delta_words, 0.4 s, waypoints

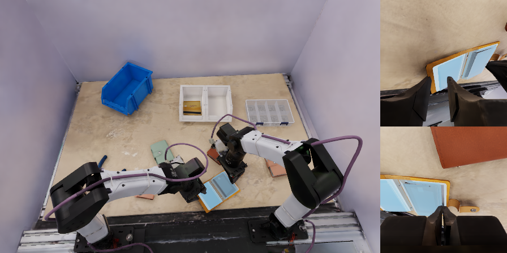R 159 844 287, -12 99 -10, 83 16 53, 0. L 28 836 230, 31 93 21, 77 -37 51, 29. Camera 864, -1 84 54, 100 1 0

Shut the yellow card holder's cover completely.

R left 1 down 7 near 1 ccw 1 L right 8 up 17 away 5 tipaway 2 tipright 3 open 1
